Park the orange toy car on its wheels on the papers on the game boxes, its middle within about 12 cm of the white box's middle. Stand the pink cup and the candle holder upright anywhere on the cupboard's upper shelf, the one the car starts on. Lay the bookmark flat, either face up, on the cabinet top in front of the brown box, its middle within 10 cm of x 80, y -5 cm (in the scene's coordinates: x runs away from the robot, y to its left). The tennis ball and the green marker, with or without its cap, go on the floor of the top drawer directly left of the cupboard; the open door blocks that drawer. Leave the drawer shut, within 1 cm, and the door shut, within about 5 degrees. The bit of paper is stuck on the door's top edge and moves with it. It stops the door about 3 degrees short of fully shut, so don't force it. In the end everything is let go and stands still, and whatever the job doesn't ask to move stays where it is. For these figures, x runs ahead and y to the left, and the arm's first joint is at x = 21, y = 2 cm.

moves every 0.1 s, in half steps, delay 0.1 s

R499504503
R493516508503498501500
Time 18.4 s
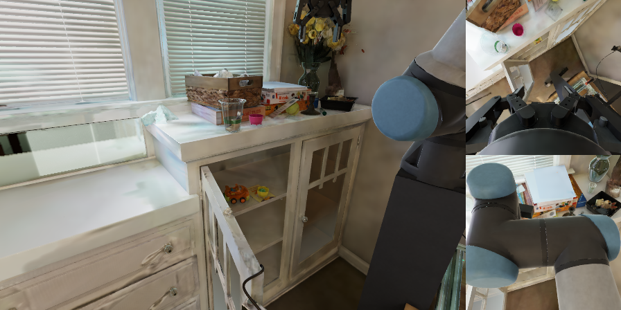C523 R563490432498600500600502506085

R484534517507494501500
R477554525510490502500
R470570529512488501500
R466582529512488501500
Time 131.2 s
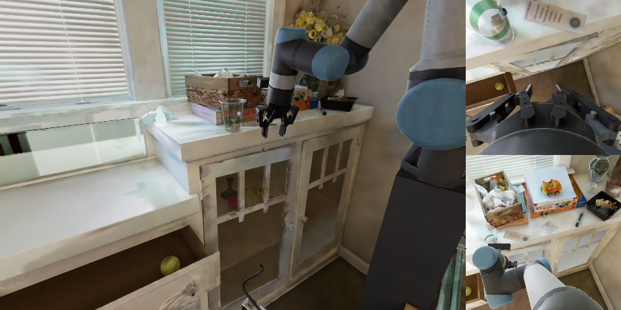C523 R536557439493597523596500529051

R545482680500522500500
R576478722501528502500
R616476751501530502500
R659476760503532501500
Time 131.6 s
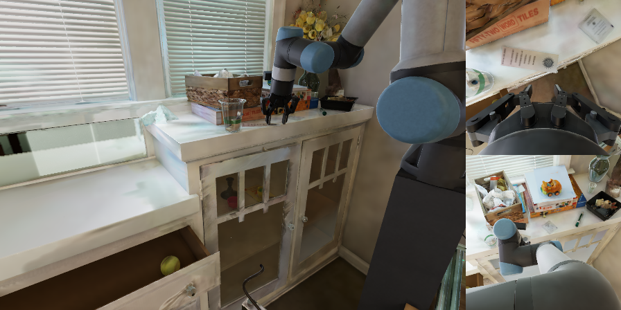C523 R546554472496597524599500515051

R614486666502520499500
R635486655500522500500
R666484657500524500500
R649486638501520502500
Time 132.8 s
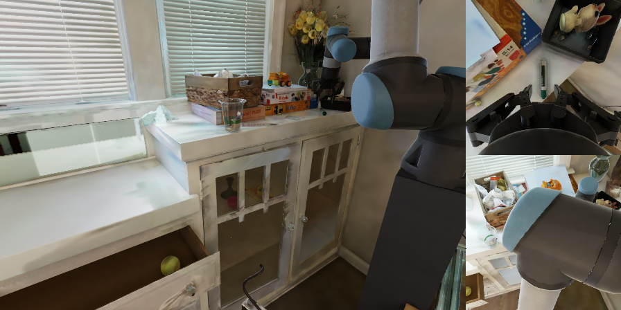C523 R611547534504596526599500483051

hold
R502512508
R504520516
R504524520
R504522520
R504524520
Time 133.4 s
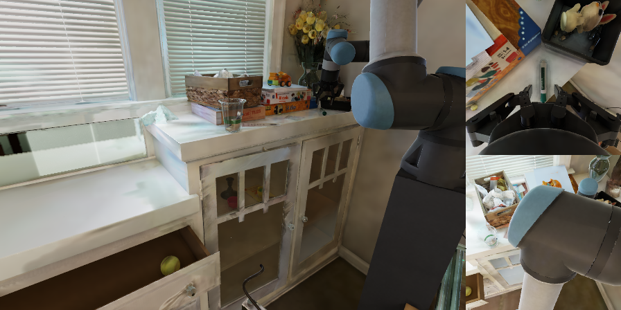C523 R612550537504596526599500483051

R505520518500502500500
R504522516
R505524513
R505530513
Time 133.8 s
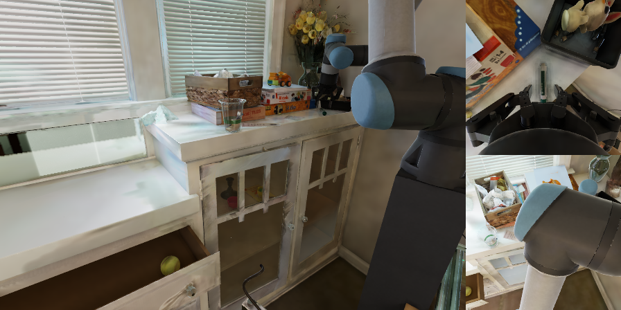C523 R612554540504597526598500482051

R503522510
R502516508
R500508504500500500460
R502504504500500500460
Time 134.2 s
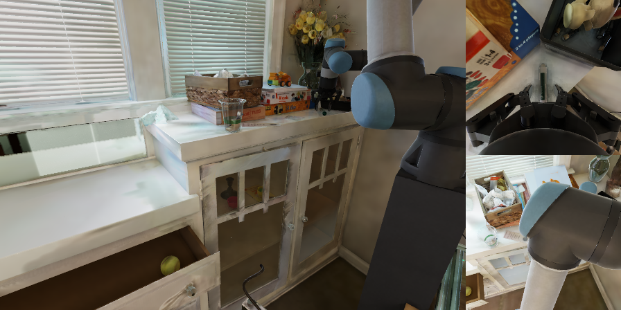C523 R613558541505597526598500482050

R501500502500500500460
R501500502500500500464
R499500503500500500478
R498500501500500500484
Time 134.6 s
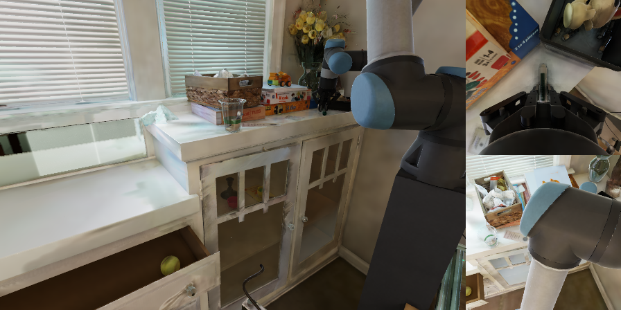C523 R613558541505597526598500482016

R500500500500500500484
R500500500500500500484
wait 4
R494482476
R491464453
R476440429503502501490
R462432423506502499490
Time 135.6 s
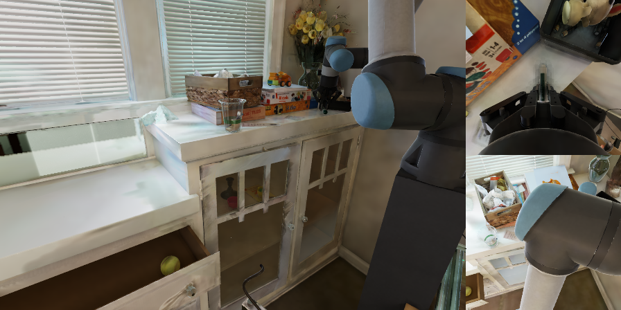C523 R612554536504597525598500482016

R448424419508502498490
R447426420508502498490
R446424422508504498490
R447426420508504498490
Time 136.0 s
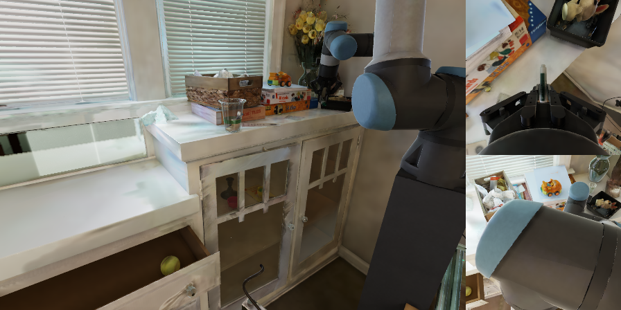C523 R603542521506595529598500480016

R445426421508504498490
R445426421509502500490
R445426421511502499490
R445426421510502497490
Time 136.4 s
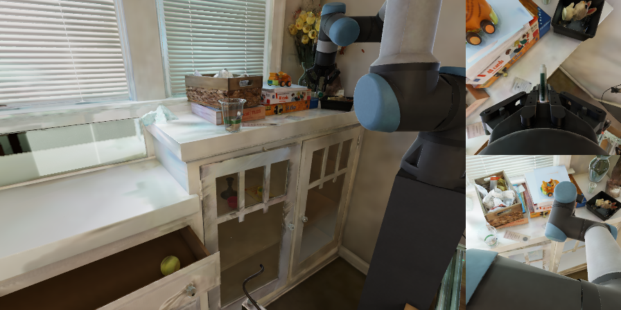C523 R593529507507594534598501478016

R444428419510504497490
R444428419508504498490
R444428419508504498490
R445428421508504498490
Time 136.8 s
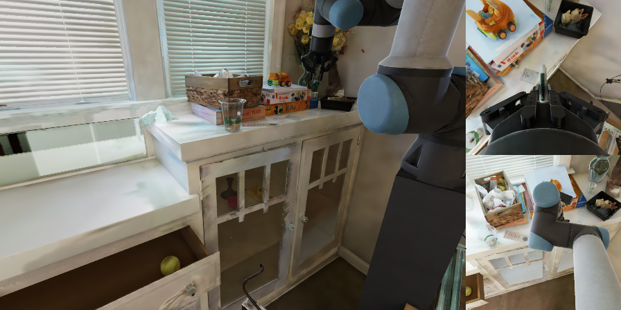C523 R583517493509592538597500476016

R464454449506502499490
R485480476
hold
hold
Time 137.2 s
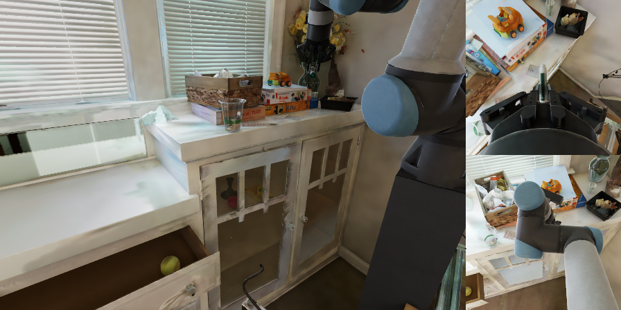C523 R578509485510591541597501475016

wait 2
R485508497499496498490
R445540486495484498490
R389586461488466499490
R338630427482448500490
R305664383477436499490
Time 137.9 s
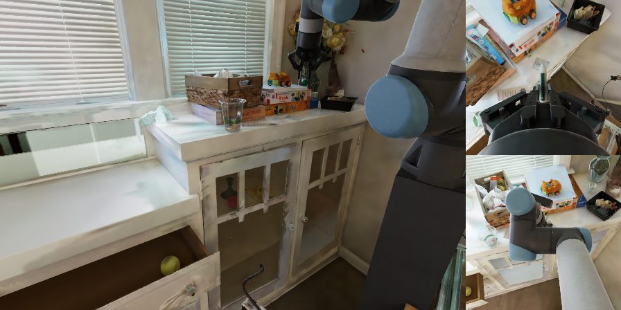C523 R565519480505592538599499488016

R295688337475426495490
R370626381484452495490
R384628353483448493490
R394642314480442492490
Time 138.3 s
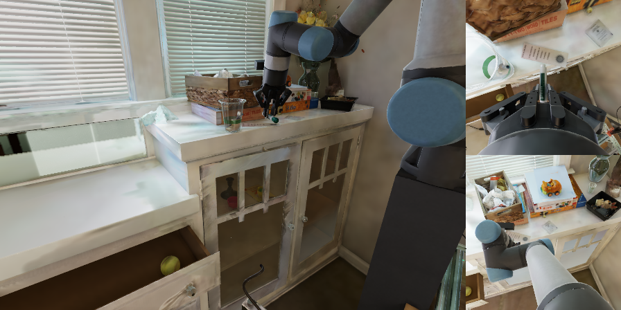C523 R535546457495596526597498526016

R409626331483448493490
R440614330484452495490
R459614318485452492490
R465640270481440490490
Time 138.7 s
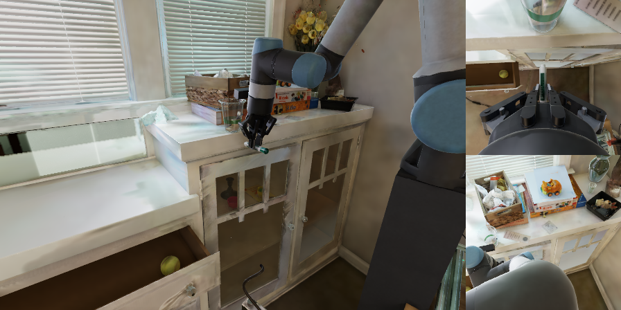C523 R520568426493599514583499555016

R491604319486454491490
R503564385490470494490
R503528449495486496490
R502508486
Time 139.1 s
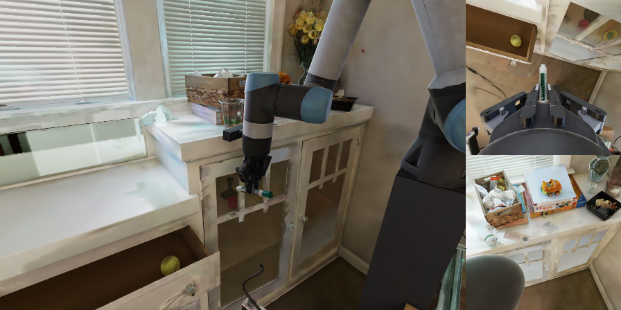C523 R517585396495600504566500575016

hold
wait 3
R492504502
R471512509501498502490
R440524515502496504490
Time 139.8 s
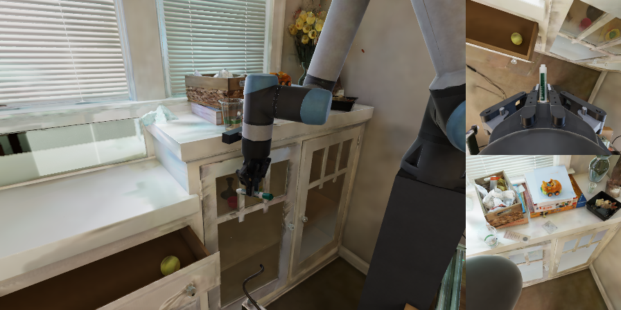C523 R516586396496600504565500576016

R409540521502494504490
R381554524505492504490
R361570523505492504490
R346588517505490506490
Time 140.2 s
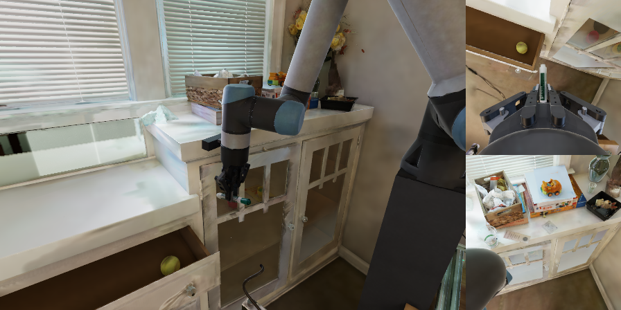C523 R499594399493600505562500579016

R338602510505490506490
R336618498506488508490
R342628488506490508490
R354638475505490509490
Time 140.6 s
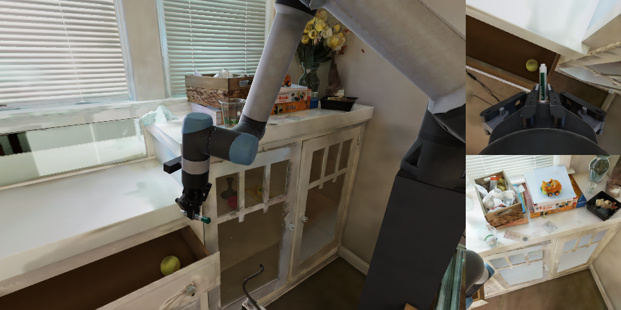C523 R470612401488599508556500583016

R365640467505490509490
R383642458505488509490
R399636454506490508490
R419626450504490507490
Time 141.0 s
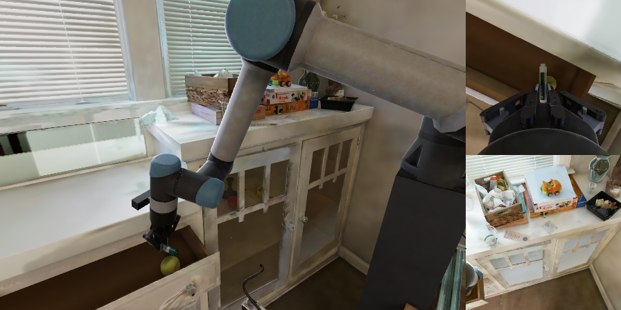C523 R446637395481598510550500586016

R436612452503492505490
R455594458502494504490
R472572467502496504490
R485546481
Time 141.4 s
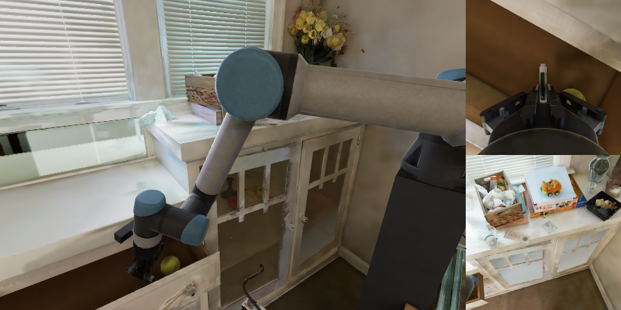C523 R434657386477597511546500589016

R495522491
R501508497
R502504499
hold
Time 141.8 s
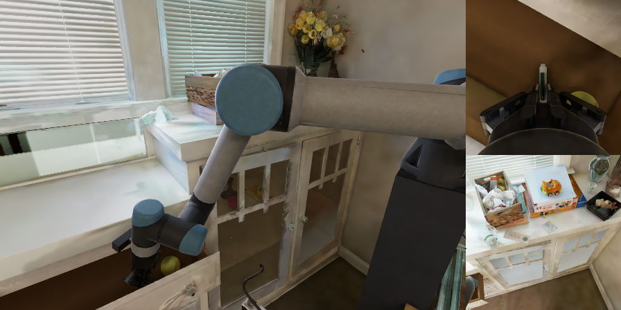C523 R433660385476597511546501589016

hold
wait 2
R502508499
R502516499
R500516500
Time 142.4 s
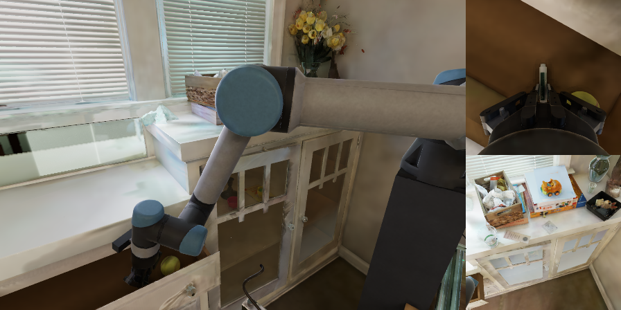C523 R433661385477597511546501589016

R500512500
R498508501
R500506500
R498504501500500500514
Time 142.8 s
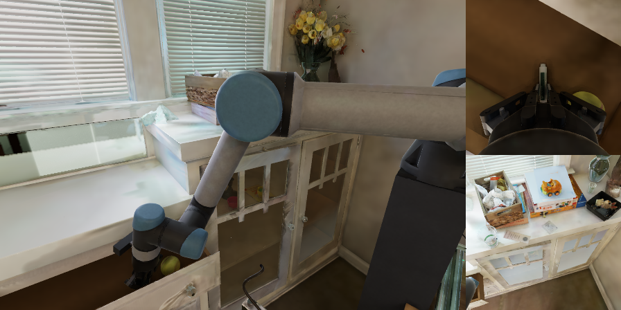C523 R433664384477597511546501589016

R498500501500500500514
R498500501500500500514
R500500500500500500508
hold
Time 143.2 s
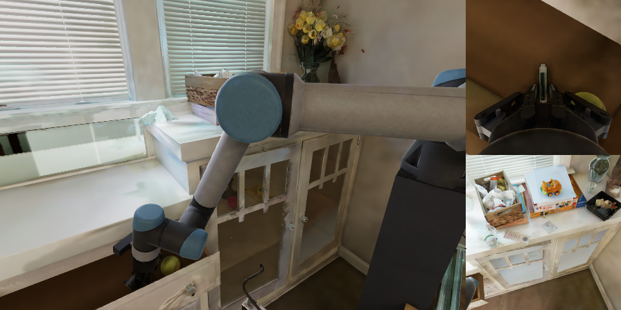C523 R433664384477597511546501589030

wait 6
R500464500
R500430500
R506398490501508502500
R509392479501516502500
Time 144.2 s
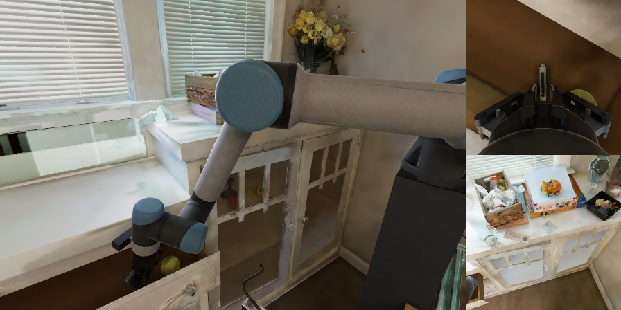C523 R434657384477597511546500589030

R523398454501522502491
R533406438500522500491
R541416424500520500481
R542416421500518500489
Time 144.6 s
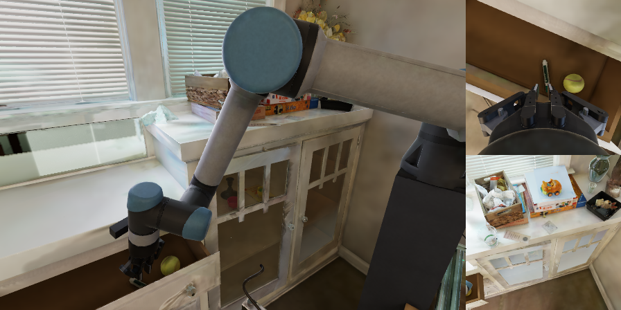C523 R439641376479597514557500582021

R544420420500516500479
R546420419500516500489
R546422419500516500490
R545422418499516503500
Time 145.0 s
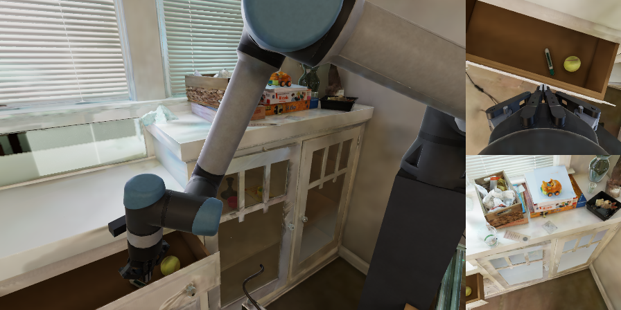C523 R448628361482597516565500576001

R527446448499510503500
R509472479
R496490500
R496492502
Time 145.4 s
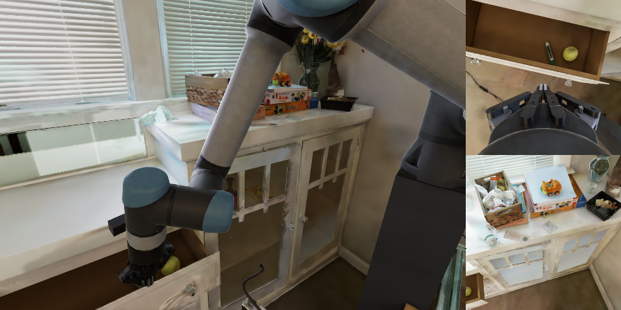C523 R453621352482597517569500572001

R496492502
R496492502
R496494502
R498496501
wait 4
R496534509504502503499
R496608522509506509499
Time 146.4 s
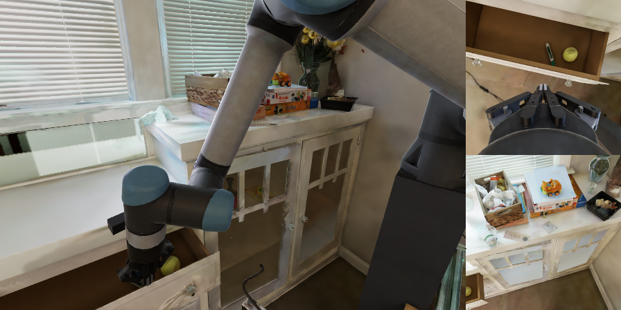C523 R453620353481597517569501572001

R504678534516510514499
R516670530514510513499
R516596517508506507499
R510532502
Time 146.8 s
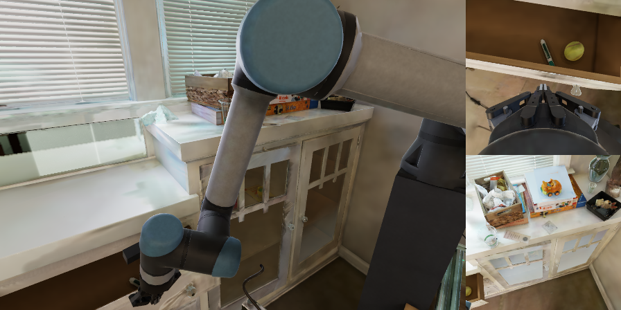C523 R453645358475593526573501568001

R505508497
R505508497
R505508497
R505508497
R504506498
R504506498
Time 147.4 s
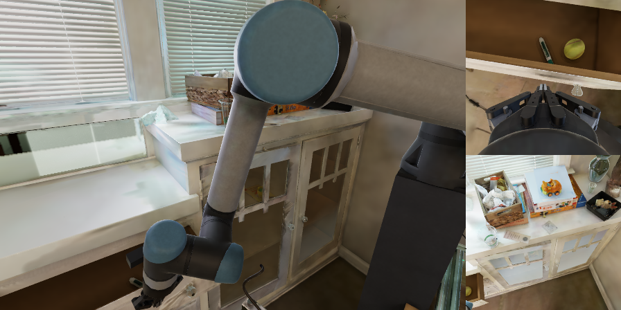C523 R454647358475593527573501568001

R502504499
hold
hold
hold
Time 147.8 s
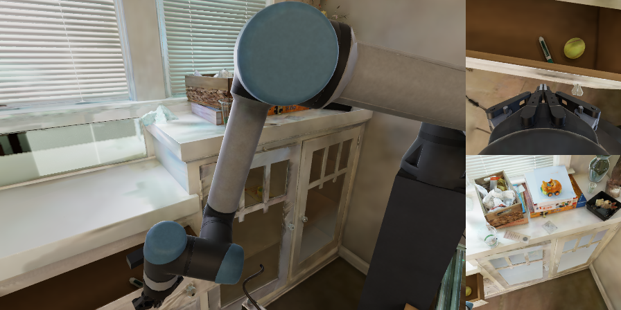C523 R454647358475593526573500568001

R494500510
R488500520
R483500527
R482500530504500503499
R482500530505500504499
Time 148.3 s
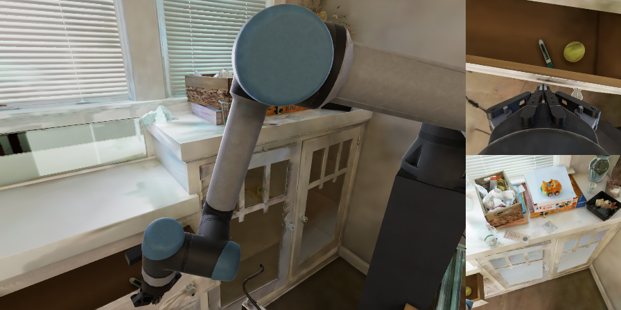C523 R452647361475593527573500568001

R481500533507500505499
R481500533505500506499
R480500535506500508499
R481500533506500508499
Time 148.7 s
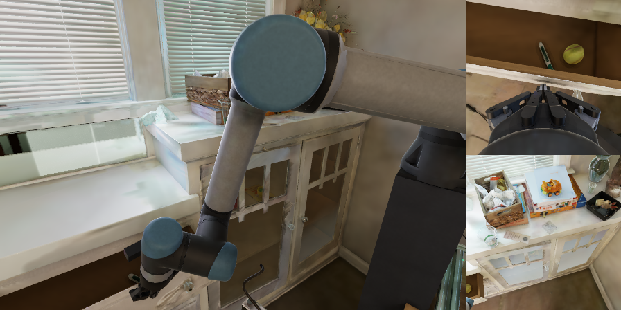C523 R449647365472591530573500569001

R481498533507502505499
R482498534507502505499
R478498536508502507499
R478498536506500508499
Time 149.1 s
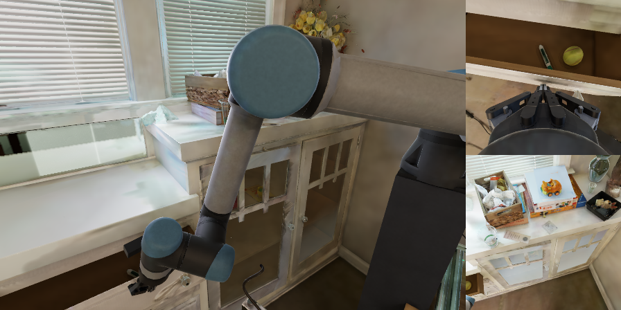C523 R446647370469589534573500568001

R478498536506500508499
R482498534505500506499
R480498535507502505499
R480496535507502505499
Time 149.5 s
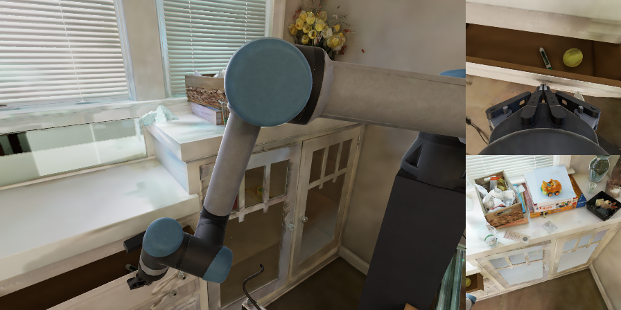C523 R442647375465586537573500569001

R481496537508502507499
R480496535506500508499
R480498535506500508499
R480498535506500508499
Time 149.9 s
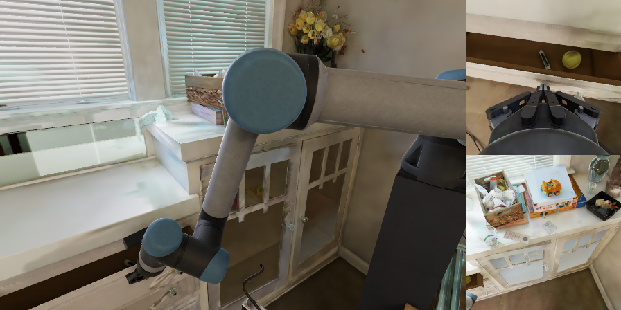C523 R439647380462583540573500569001

R480496535508502507499
R480496535508502507499
R480496535507502505499
R481498537506500508499
